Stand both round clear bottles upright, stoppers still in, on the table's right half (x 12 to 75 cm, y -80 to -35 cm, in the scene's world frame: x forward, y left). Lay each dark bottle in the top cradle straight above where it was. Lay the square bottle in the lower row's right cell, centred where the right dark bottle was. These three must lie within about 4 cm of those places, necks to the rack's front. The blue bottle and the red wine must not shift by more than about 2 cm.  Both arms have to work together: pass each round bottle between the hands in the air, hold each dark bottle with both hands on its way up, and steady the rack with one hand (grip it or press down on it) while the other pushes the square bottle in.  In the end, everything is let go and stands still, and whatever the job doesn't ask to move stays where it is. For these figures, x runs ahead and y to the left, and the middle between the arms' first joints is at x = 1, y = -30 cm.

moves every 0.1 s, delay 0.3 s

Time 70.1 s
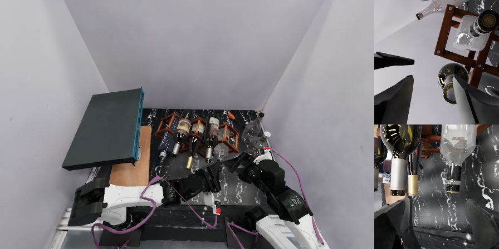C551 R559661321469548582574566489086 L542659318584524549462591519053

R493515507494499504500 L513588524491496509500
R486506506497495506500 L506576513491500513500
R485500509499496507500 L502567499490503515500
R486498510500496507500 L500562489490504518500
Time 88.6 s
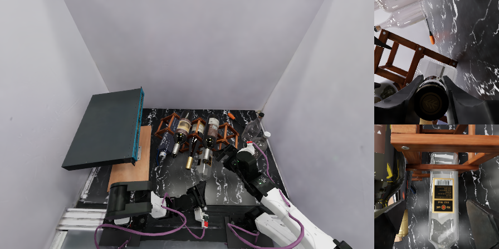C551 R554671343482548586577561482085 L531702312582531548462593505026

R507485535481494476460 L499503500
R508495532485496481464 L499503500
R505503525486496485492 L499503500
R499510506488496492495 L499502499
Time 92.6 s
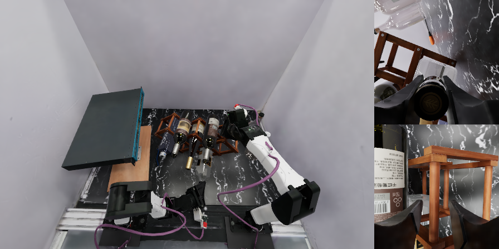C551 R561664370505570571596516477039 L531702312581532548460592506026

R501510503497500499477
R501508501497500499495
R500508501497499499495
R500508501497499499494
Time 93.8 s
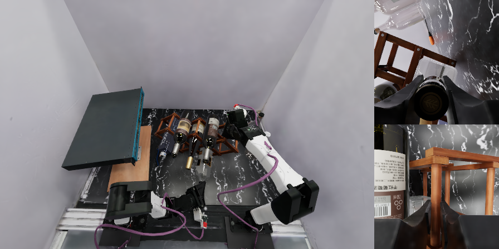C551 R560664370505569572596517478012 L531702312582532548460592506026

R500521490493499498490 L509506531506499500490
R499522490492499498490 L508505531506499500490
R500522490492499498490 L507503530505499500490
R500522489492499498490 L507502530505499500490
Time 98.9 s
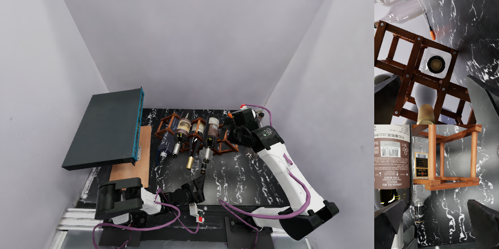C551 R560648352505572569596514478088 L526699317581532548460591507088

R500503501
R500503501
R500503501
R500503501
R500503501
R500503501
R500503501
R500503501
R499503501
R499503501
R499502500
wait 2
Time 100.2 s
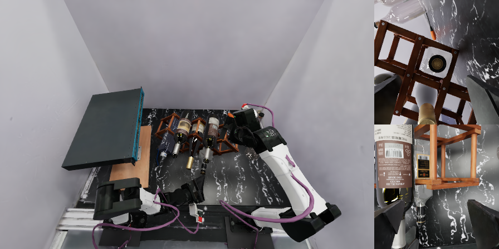C551 R560647352505571570596515477088 L526699317582532548460591507088

hold
hold
hold
hold
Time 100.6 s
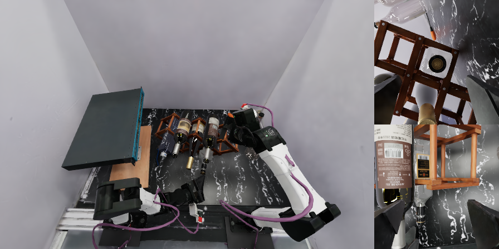C551 R560647352505571570596515477088 L526699317582532548460591507088

hold
hold
hold
hold
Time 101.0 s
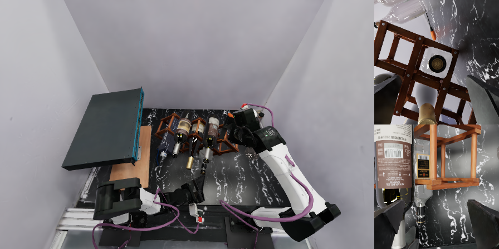C551 R560647352505571570596515477088 L526699317582532548460591507088

hold
hold
hold
hold
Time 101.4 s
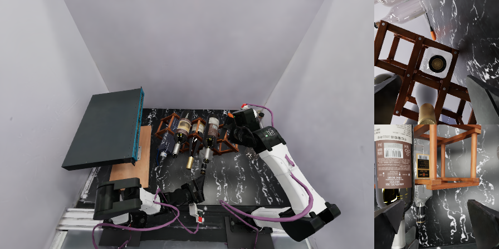C551 R560647352505571570596515477088 L526699317582532548460591507088

done
